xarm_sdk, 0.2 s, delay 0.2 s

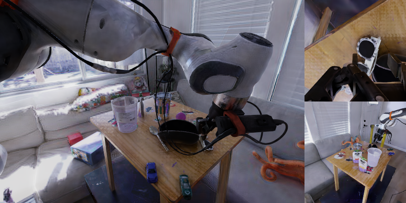R 604 -269 66, 21 27 -94, -79 61 -1, 53. Camera 133 -456 400, 64 66 -39, 71 -71 -2
arm.set_servo_cartesian([604.1, -268.8, 66.2, -179.7, 20.0, -127.5])
arm.set_gripper_position(509)

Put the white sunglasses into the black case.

arm.set_servo_cartesian([610.5, -262.8, 30.9, -179.7, 20.0, -125.5])
arm.set_gripper_position(511)
